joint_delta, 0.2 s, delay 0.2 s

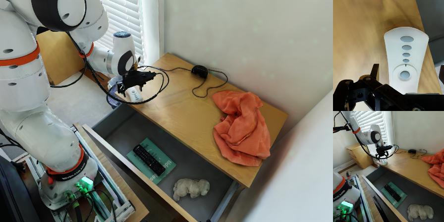R joints 11 14 13 -146 -9 159 -44, 404 190 33, -2 -2 -100, -97 24 2, 85. Camera 72 -433 807, 40 43 -80, 74 -67 1

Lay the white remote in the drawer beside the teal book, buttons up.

R508530485503480542513500
